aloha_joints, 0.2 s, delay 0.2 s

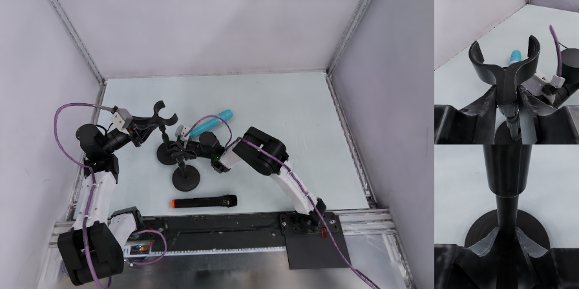R joints 53 137 69 64 -22 -1, 312 200 47, 27 96 -6, 96 -27 0, 17. L joints 13 55 31 25 64 5, 293 218 264, 62 -78 2, -78 -62 -10, 20. Camera -181 15 937, 49 -1 -87, -4 -100 -1
[0.228, 0.961, 0.533, 0.439, 1.118, 0.091, 0.24, 0.917, 2.397, 1.209, 1.121, -0.387, -0.017, 0.19]

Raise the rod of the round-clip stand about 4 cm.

[0.225, 0.965, 0.527, 0.539, 1.084, 0.121, 0.00, 0.916, 2.414, 1.195, 1.061, -0.381, -0.013, 0.00]
